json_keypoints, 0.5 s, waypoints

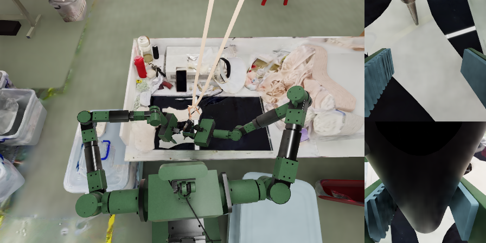R 377 -45 134, 36 85 -39, 91 -42 -7, 39. L 383 17 36, -15 -36 -92, -93 38 1, 64. Camera -122 11 1159, 48 -3 -88, -8 -100 -1
{"right": {"points": [332.9, -146.2, 180.9, 349.6, -32.2, 136.3, 403.4, -57.1, 132.2]}, "left": {"points": [401.6, 60.2, 146.0, 344.3, 32.6, 35.9, 422.0, 0.9, 35.4]}}

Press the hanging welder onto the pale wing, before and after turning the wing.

{"right": {"points": [332.7, -145.9, 195.2, 367.3, -40.6, 148.0, 385.4, -49.1, 146.6]}, "left": {"points": [398.4, 60.6, 141.2, 341.4, 32.4, 31.1, 419.4, 1.4, 30.7]}}
